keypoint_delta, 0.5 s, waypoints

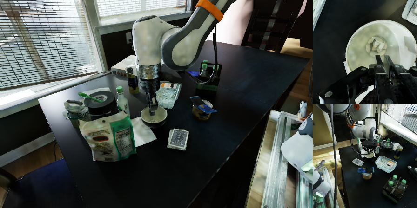R -32 402 494, 0 100 -2, 24 -2 -97, 10. Camera 480, -2 59 81, 100 4 0

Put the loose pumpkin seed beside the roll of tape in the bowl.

R504523503501499497496501515
